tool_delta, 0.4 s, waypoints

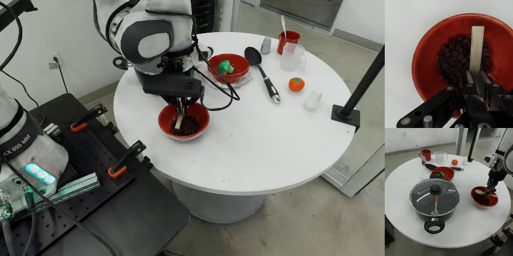R -51 485 498, 0 100 -1, -98 0 19, 11. Camera 573, -3 75 66, 100 4 0

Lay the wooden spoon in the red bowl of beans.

R498498537500500500489
